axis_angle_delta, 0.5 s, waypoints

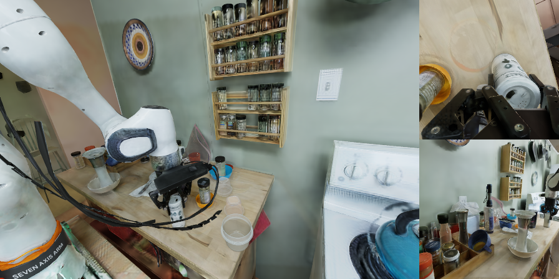R 301 -181 78, 0 0 -100, -92 40 0, 48. Camera 8 -547 482, 77 53 -35, 54 -84 -9

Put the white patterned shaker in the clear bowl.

position: 0.5 -2.4 6.0; rotation: 0.01 -0.05 -1.00 2.4; gripper: 0.8
